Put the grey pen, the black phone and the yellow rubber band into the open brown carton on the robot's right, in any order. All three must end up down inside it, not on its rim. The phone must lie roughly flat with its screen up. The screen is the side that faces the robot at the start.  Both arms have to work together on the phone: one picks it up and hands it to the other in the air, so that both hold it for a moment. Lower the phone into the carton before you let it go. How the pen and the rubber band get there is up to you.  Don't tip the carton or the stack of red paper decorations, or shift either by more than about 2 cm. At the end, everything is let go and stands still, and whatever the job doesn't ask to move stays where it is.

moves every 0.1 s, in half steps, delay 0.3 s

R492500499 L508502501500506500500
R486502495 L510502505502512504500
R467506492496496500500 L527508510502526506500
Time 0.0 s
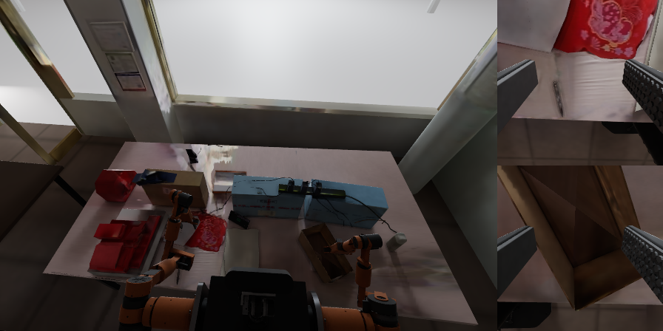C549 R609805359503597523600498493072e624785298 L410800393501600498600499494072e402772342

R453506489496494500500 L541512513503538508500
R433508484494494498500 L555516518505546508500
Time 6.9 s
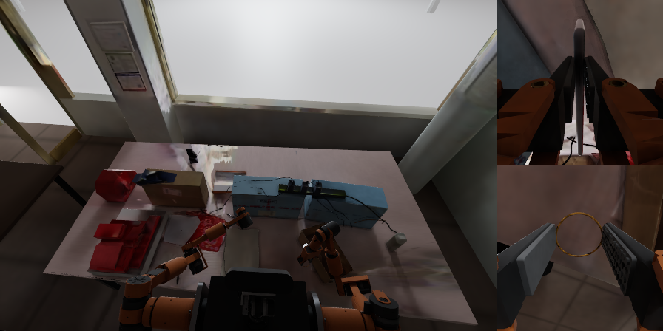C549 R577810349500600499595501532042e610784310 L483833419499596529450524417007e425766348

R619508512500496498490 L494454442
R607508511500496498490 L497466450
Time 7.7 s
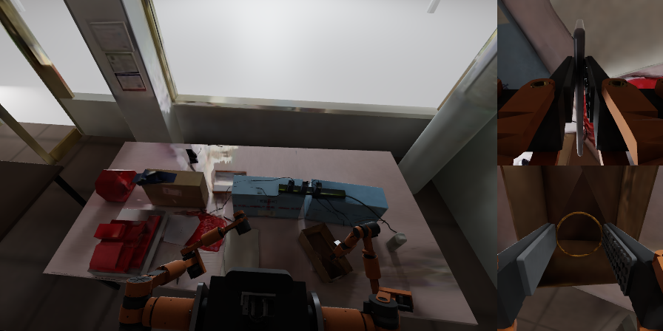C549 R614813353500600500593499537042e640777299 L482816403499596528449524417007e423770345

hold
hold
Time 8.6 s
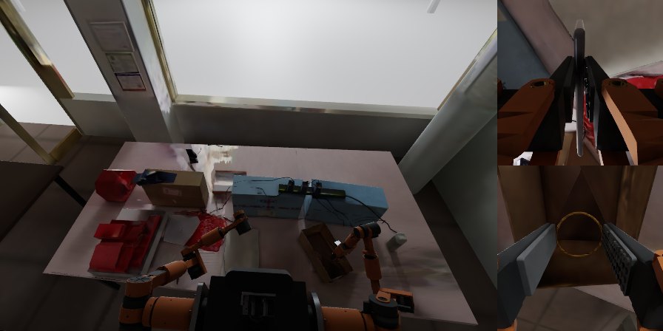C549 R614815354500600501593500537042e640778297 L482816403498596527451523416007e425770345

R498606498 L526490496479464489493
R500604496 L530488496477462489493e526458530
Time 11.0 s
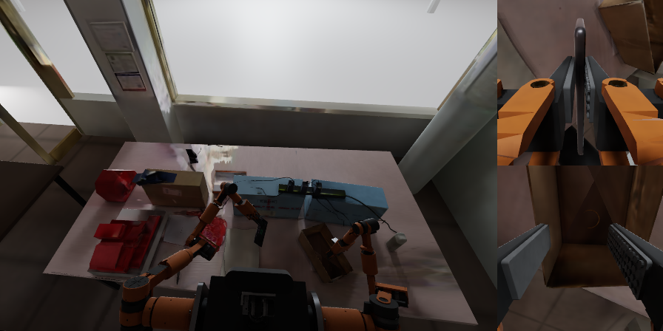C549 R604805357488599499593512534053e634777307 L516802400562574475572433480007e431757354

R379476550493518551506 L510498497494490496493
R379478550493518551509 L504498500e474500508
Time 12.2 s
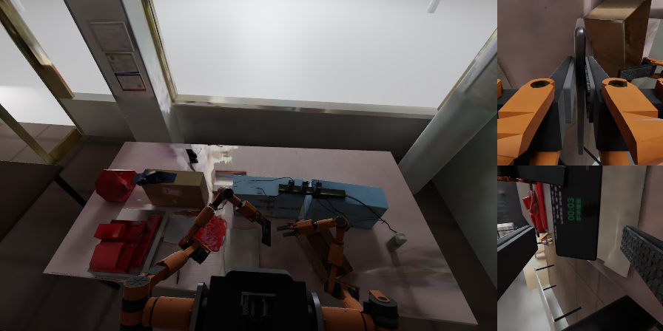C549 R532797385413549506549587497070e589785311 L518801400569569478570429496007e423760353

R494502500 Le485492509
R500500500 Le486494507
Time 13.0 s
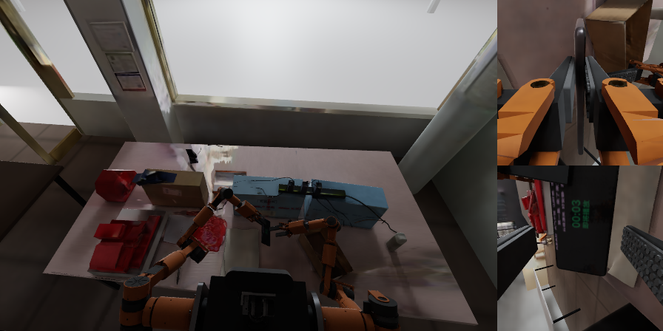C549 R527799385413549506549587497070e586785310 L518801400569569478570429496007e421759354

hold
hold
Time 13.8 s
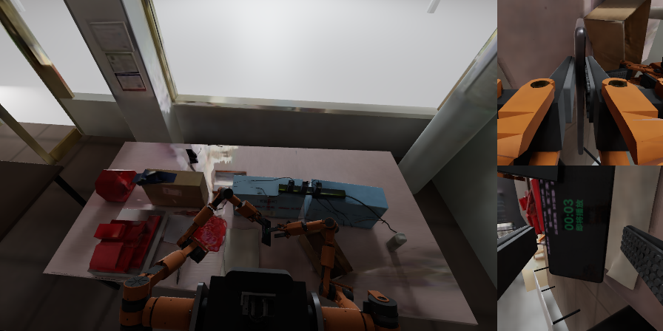C549 R524802385414550506550587496070e585786308 L519801399569569478570429496007e421759354

R480506501
R484498501500500496500
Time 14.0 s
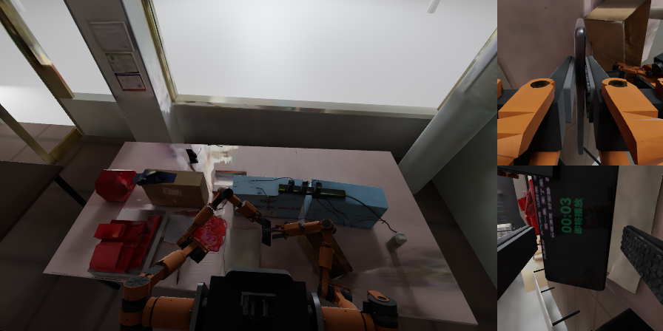C549 R521804385414550506550587496070e583786307 L519801399569569478570429496007e421759354

R488496499499500490500
R490500499499500488500
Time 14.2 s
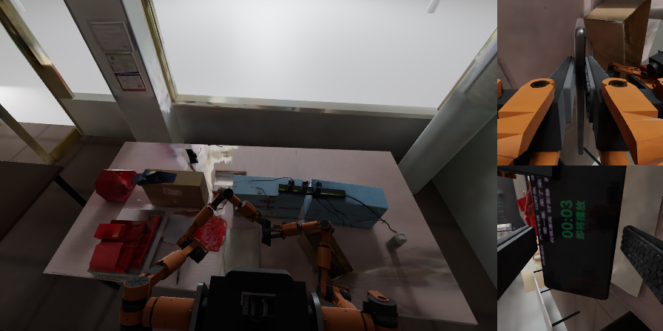C549 R518805385414550506550587497070e581786307 L519801399569569478570429496007e421759354

R494504500499500482500
R496506500499500478500
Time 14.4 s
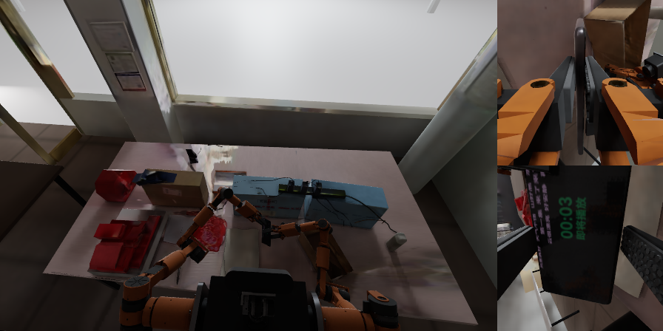C549 R517805385415553506553585496070e580786307 L519801399569569478570429496007e421759354

R496504502499500478500
R496506500499500478500
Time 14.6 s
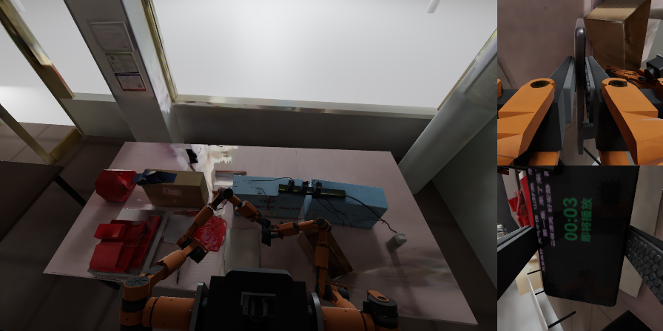C549 R516806385419558506558581495070e580785309 L519801399569569478570429496007e421759354

R498506500499500484500
R500504500499500492500
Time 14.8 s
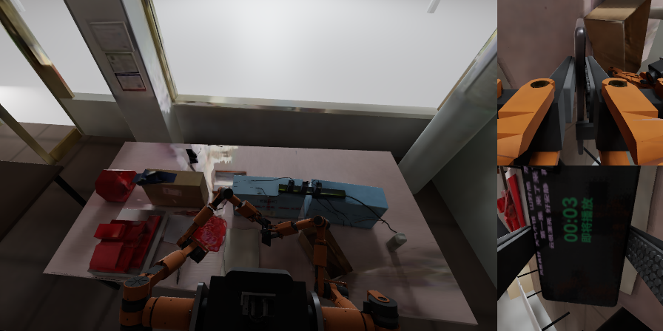C549 R516806385424565505565576494070e579784310 L519801399569569478570429496007e421759354

R502502500500500496480
R502502500500500498480
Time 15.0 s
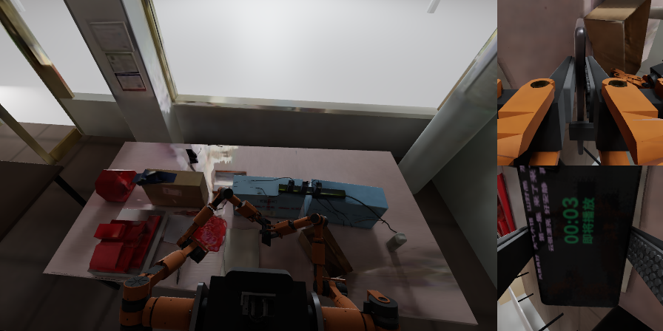C549 R516807385428570505569572494071e578783312 L519801399569569478570429496007e421759354

R500502500500500500483
R500502500500500500483e510502501
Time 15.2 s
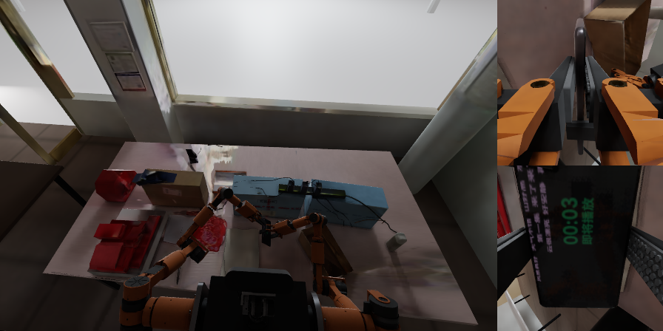C549 R516807385429571505570571494069e578783312 L519801399569569478570429496007e421759354

R500500500500500500483e510502501
hold
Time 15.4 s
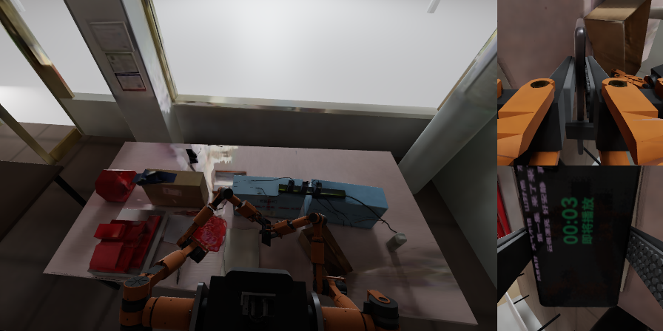C549 R516807385429571505570571494069e578783312 L519801399569569478570429496008e420759355

hold
hold
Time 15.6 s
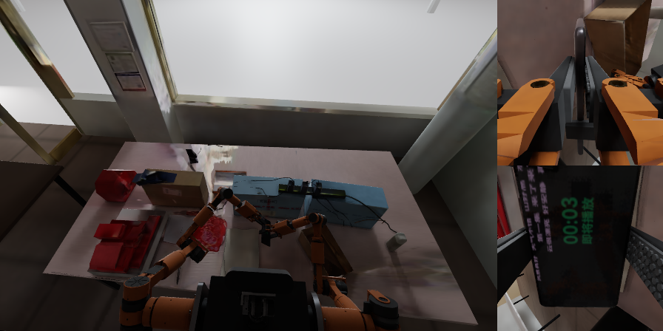C549 R516807385429571505570571494069e579783312 L518801399569569478570429496007e420759355

L500500500500500500523
L500502500500500500523
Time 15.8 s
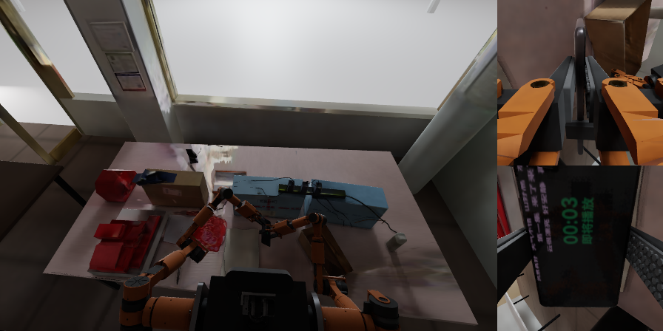C549 R516807385429571505570571494069e579783312 L518801399569569478570429496007e420759355

L500500500500500500521
L500500500500500500507
hold
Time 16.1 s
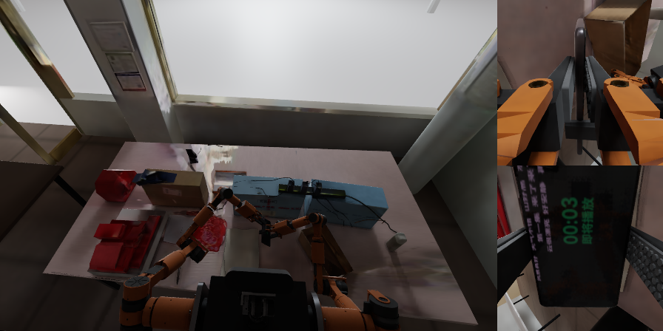C549 R516808385430571505571571494069e579783312 L518801399569569478570429497016e420759355

hold
hold
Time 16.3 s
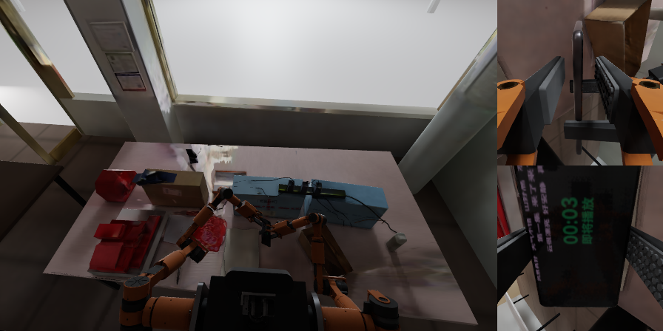C549 R516808385430571504571571494069e579783312 L518801399569569478570429497028e420759355

L492492503
L482482505
L459462511
L437446514
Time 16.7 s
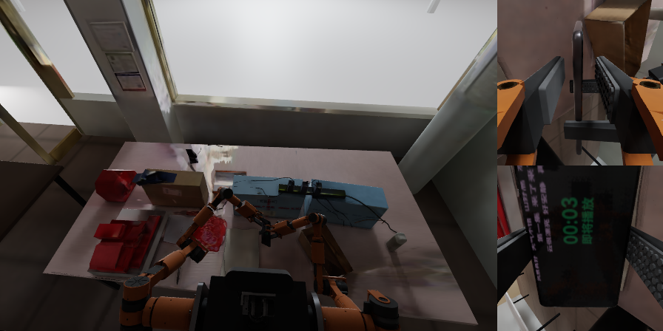C549 R516808385430571504571571494069e579783312 L519800400569569478570429496028e420759355

R510500499502498498490 L412466498501500508500
R518500499502498496490 L392492477499500514500
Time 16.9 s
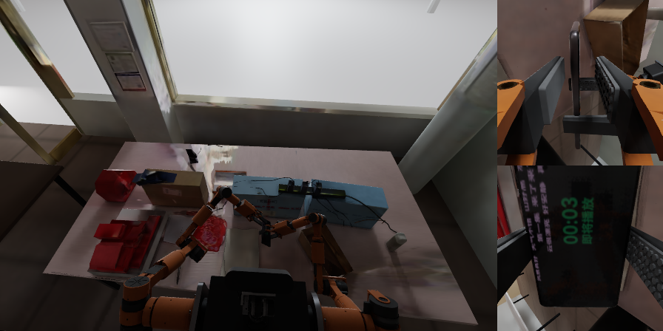C549 R516808385430571504571571494069e579783312 L515797400569569478570429496028e417758356

R538498498501496492490 L387520461499498516500
R554494495501492488490 L391538451499498516500
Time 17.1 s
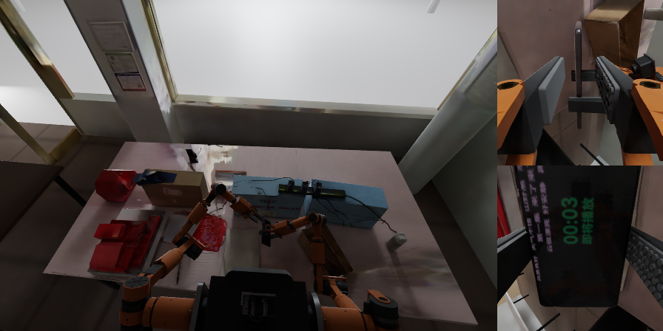C549 R516808385430571505571570494069e579783312 L509792401568570478571429496028e414758356

R576492495503490482490 L392546447497500518500
R590492494505488478490 L391544449497500518500
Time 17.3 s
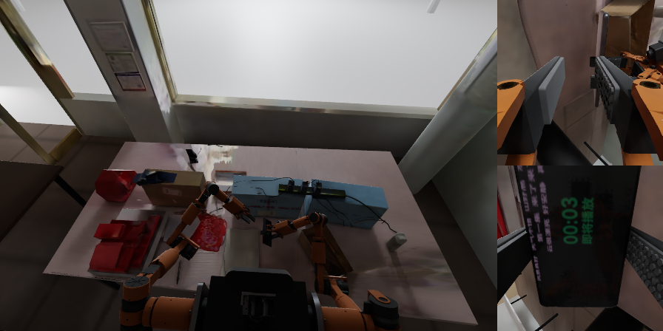C549 R519808384432573504573568496069e582783314 L494793397564574478575434497028e404760354

R600492494504486476490 L391542449499498518500
R602492493504486476490 L392544447499498518500
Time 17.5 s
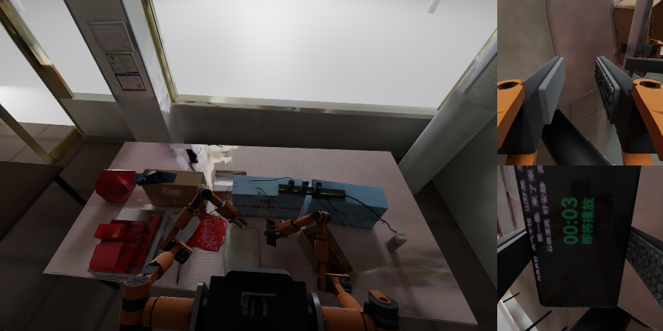C549 R527807384436577502577564499069e586782316 L483797392559578478579439497028e397764351

R602494495504488476490 L392544447497498518500
R602494493504488474490 L393542449497498518500e443522450
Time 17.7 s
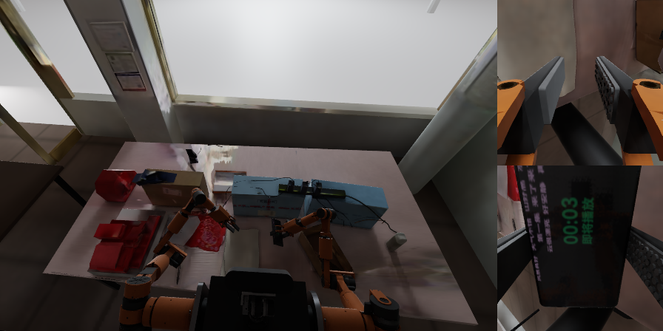C549 R537806383443582500582557504069e591780319 L472802386554581478583445498028e389766346

R602498493504486474490 L393542449499498518500e444520445
R602502493504486476490 L394544447499498518500
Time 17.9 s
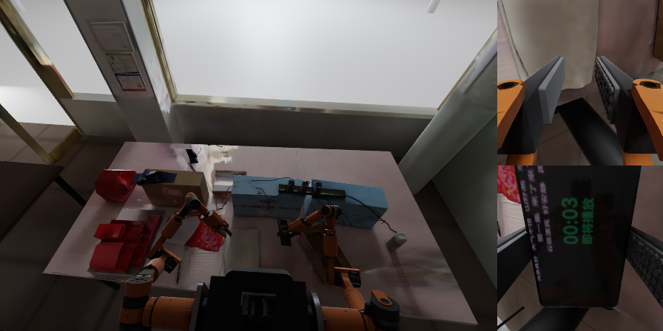C549 R548805382451587499587549509069e597779322 L461806381548585477587450499028e382768342

R602508493504488476490 L392544447497500518500
R602512491504488474490 L390542447497500518500
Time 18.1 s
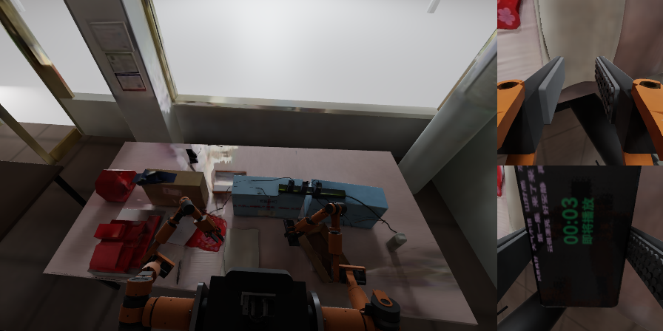C549 R558805381459591498590540515069e603777323 L449811376543588478590456499028e376770336

R602518491504486474490 L394544445499498516500
R600520494504486476490 L396546443499498516500
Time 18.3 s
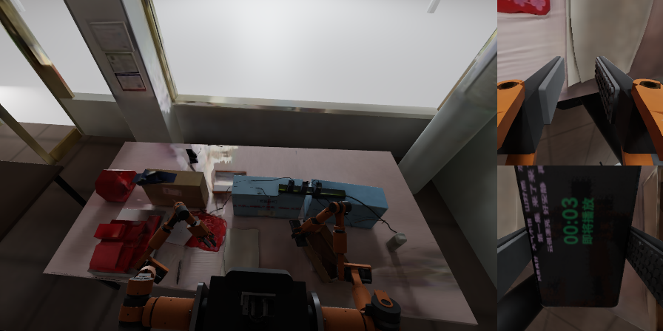C549 R569806380468595498593532520069e609776324 L438815370537590477593462500028e369771330

R598524494502488476490 L398550440497498518500
R596528492502488476490 L400552438497498518500e457504427
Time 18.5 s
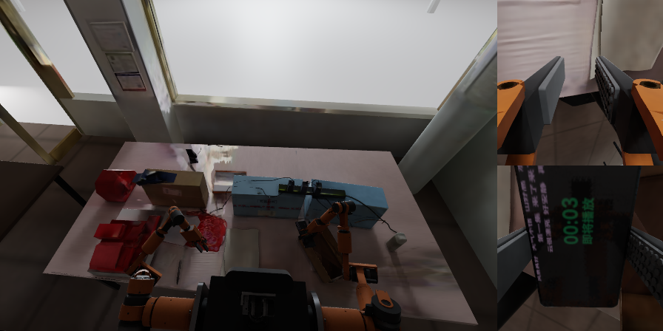C549 R579807379477597498594523526069e615775323 L427820365531592477595468501028e362771324

R580526493503490480490 L404554436497498518500e463506422
R564524494503492484490 L408556434497498518500
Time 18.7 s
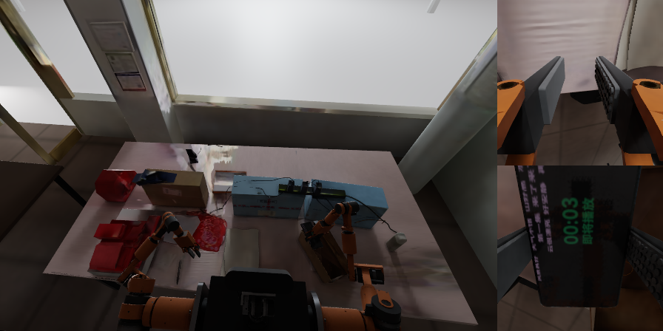C549 R589810378486599498594514531069e621774322 L416825358525594476597474501028e356772316

R542516497501494488490 L420552437499498518506
R526510498501498492490 L430548442499498516506
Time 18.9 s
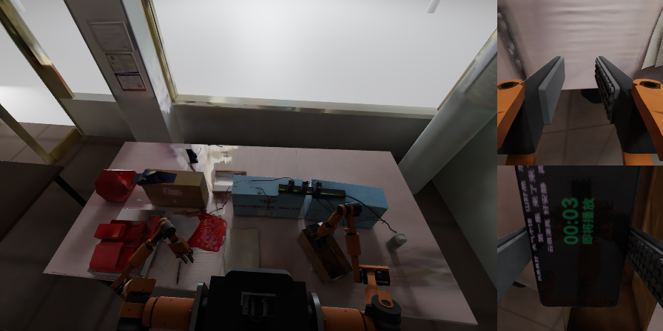C549 R598813378494600499593506535069e625774320 L406831352520595476598480502028e352772309

R512504499 L453536461499500510505
R504502500 L472522476498500506500
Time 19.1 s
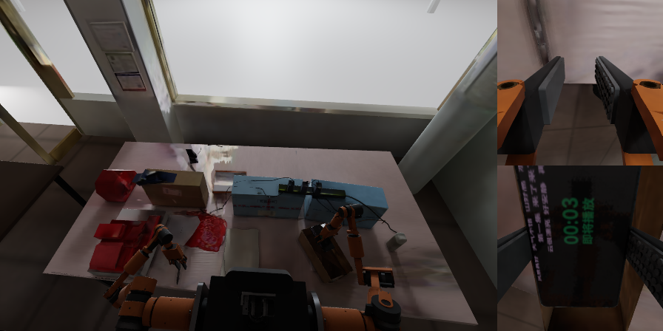C549 R603815377498600499593502538069e628773318 L397836346513596476599487503029e348771301

L487510489
L496502496
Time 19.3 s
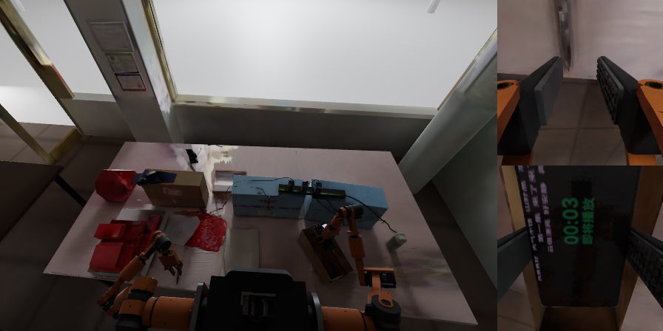C549 R604815377500600500593500538069e629774318 L392840341509596475600491503032e346771296

hold
hold
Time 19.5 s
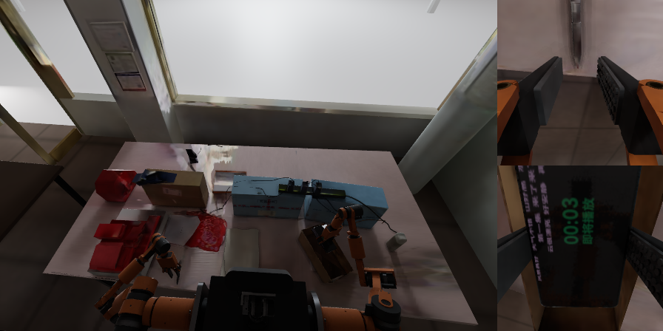C549 R604815377500600500592500538069e629774318 L390841340508596475600492503032e345771295

R502514498 L500506500
R504530500 L500514500
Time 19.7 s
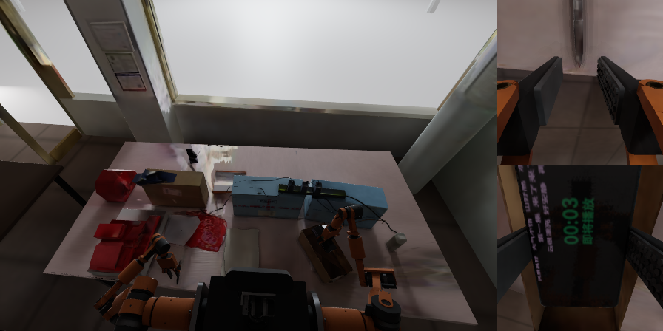C549 R604815377500600500592500538069e629774317 L390841340508596475600492503032e345771295

R506562500498502500490 L502528502
R506588498 L502538502500498500500
R504602496 L502540502
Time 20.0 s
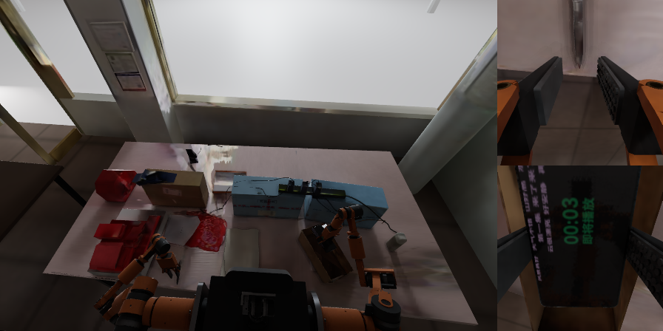C549 R604818378500600501592500538069e629775316 L390842340508597476600493503032e345771294

R502604498 L500538500
R500602498 L500528500
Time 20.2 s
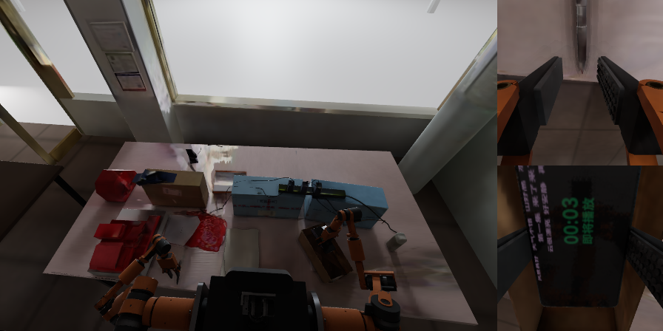C549 R605827378500600500593500537069e629777313 L390846341508597476600493504032e346771294

R498598498 L502518500
R498570498 L502514500
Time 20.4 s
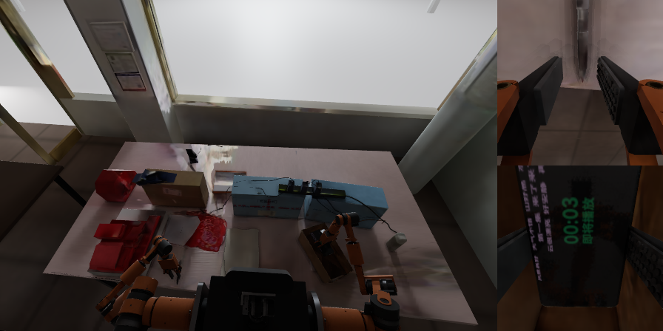C549 R606838378500600500593500537069e628779309 L390850341508597476600493504032e347772293

R498544498 L500512500
R500526500 L500508500
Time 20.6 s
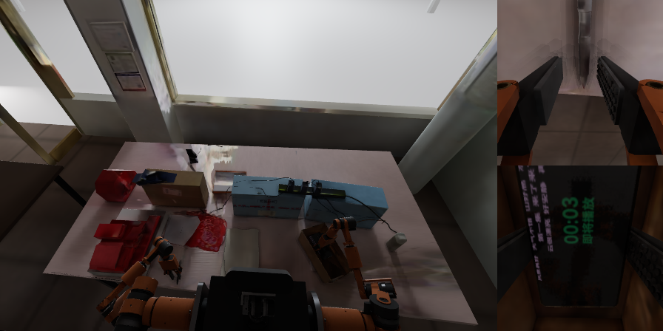C549 R606849377500600499593500537069e627781306 L390852341508597476600493504032e347773293

R500516500 L500504500e510508493
R500508500 Le510508493
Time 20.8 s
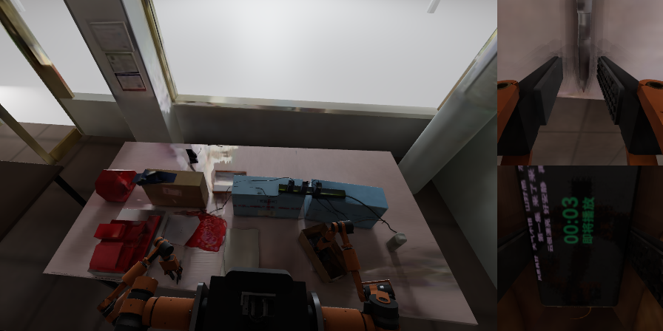C549 R606854377500600499593500537069e626782304 L390853341508597476600493504032e348773293

R498504500
R500502500500500502514
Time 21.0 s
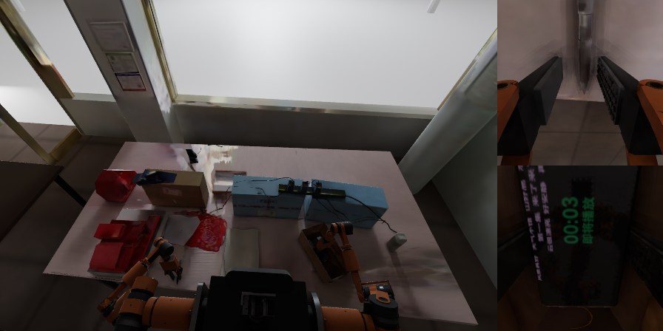C549 R606855377500600500593500537069e626783304 L390854341508597476600493504032e348774292

R500502502500500502505
hold
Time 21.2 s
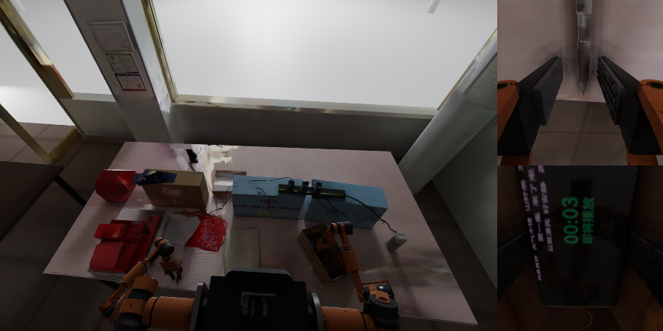C549 R605855377500600500593500536069e626783304 L390854341508597476600493504032e349774292

hold
hold
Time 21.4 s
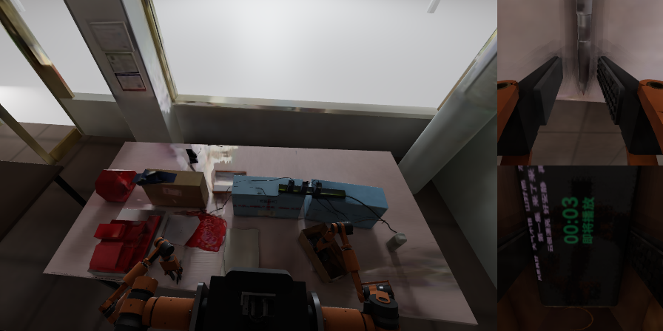C549 R605855377499600500593501536070e626783304 L390854341508597476600493504032e349774292

hold
hold
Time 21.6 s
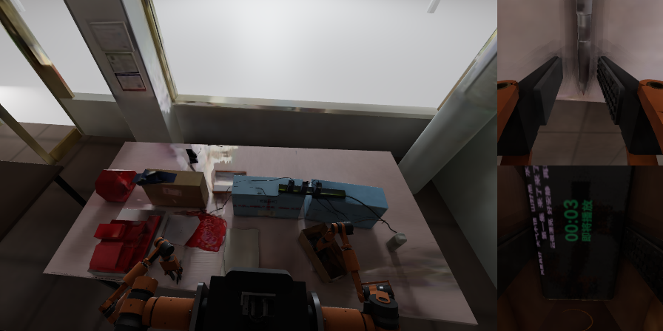C549 R605855378499600500593501536071e626783304 L390854341508597476600493504032e349774292

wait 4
R500492500 L502498500500498500487
R500482500 L502496500500498500487
R500468502 L502496500500500498471
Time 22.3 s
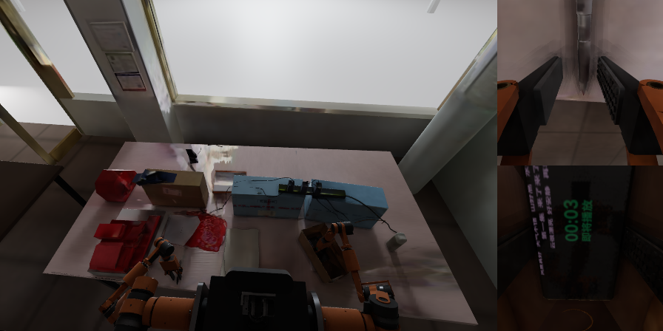C549 R605855378499600500593501536071e626783304 L390854341508597476600493504032e349774292

R500460500 L502498500500500498481
R500450500 L500498500500500500491
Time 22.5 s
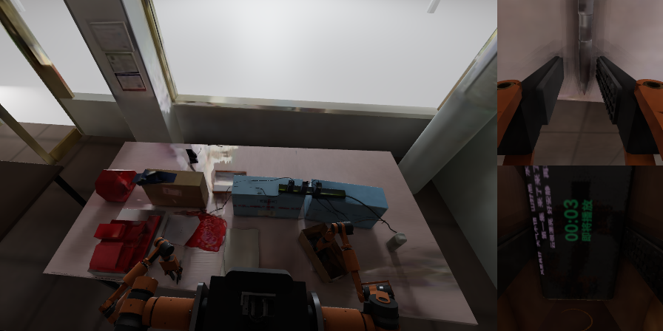C549 R605855377499600499593501537071e626783304 L389854341508597476600494505020e349774292

R500444500 L500500500500500500492
R500426502 L506490506500500500492
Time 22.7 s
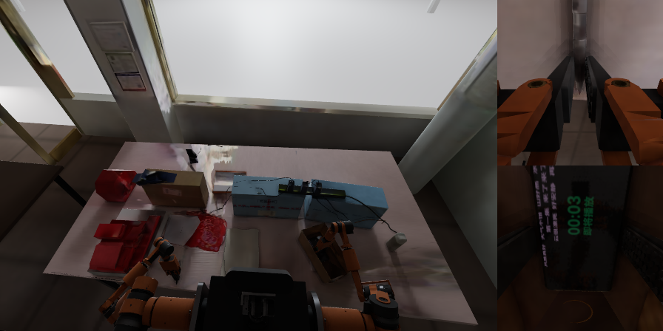C549 R605852377499600499593501538071e626782305 L390854341508597475600492505009e349774292

R500412500 L511478511500500498492
R500404500 L524452527500502494492
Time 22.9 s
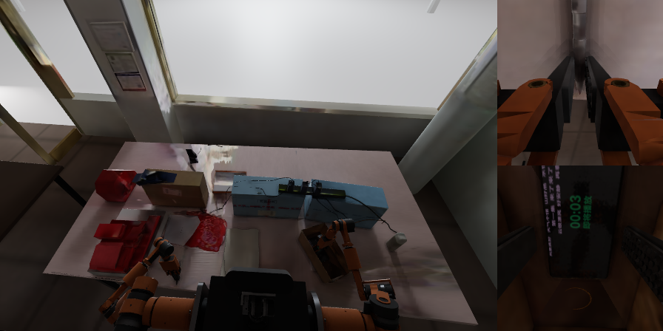C549 R605845377499600499593501538071e627781307 L390854341509597475600492505009e349774292

R500402502 L538432536499502490492
R490402505 L557420546501502488492
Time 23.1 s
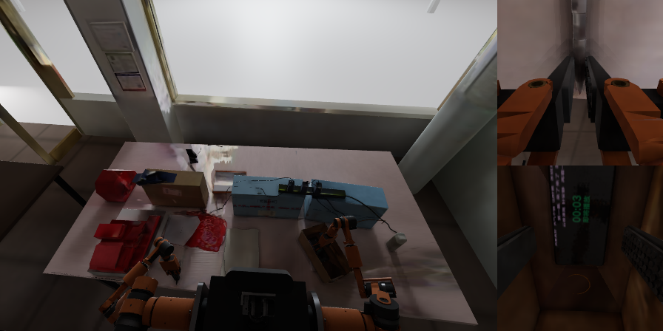C549 R605836377499600499593501538071e628779309 L391852341509596475600492504009e349774294

R478402505 L569416552501502486492e538508568
R459412511500504506500 L584422553501502486492e553512573
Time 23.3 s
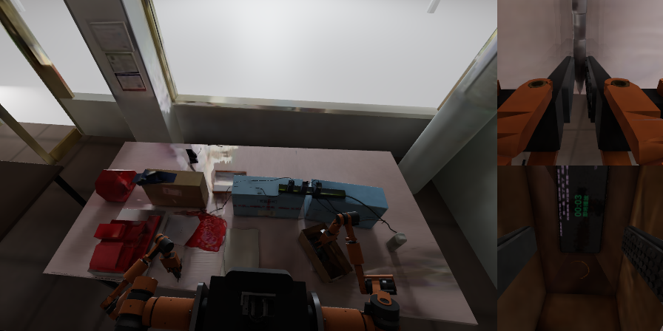C549 R605825377499600499593501538071e629776313 L395845345512596474599488503009e350774298

R443420514499508510500 L593428550501502486492
R423438517499512518494 L603440545501504486492
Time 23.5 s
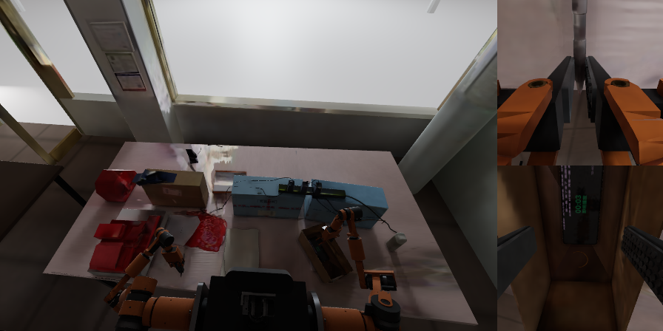C549 R604815377500600499593501537071e628774318 L402836350517595474599483503009e354774305

R411454520498516524494 L609450543501504486492
R405470520496516524491 L615462539501504486492
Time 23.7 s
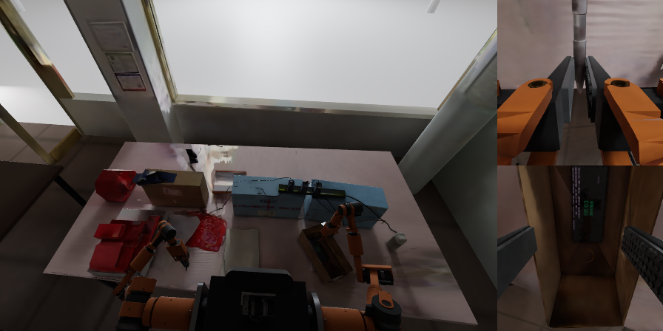C549 R598807379496600499594504534071e624771324 L412829355522594475598478503009e359775312

R403478520497514522495 L618470534501504486492
R401482520497514520494 L620474532499502486492
